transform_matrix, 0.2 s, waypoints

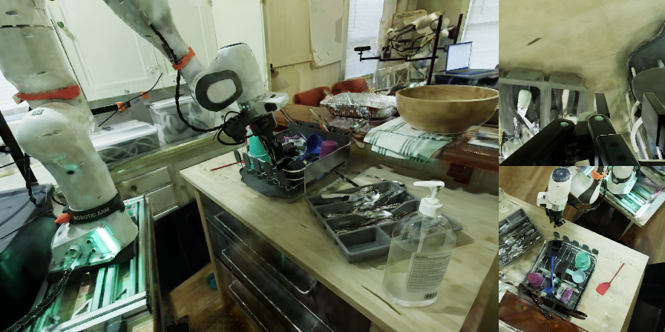R 505 -73 172, 26 -6 -96, 10 99 -3, 28. Camera 203 -671 490, 30 85 -43, 92 -38 -10
matrix: -0.961 0.102 0.259 0.505 0.090 0.994 -0.058 -0.073 -0.263 -0.032 -0.964 0.172; gripper: 0.028

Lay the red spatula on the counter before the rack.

matrix: -0.966 0.075 0.246 0.482 0.065 0.997 -0.049 -0.030 -0.249 -0.031 -0.968 0.182; gripper: 0.027
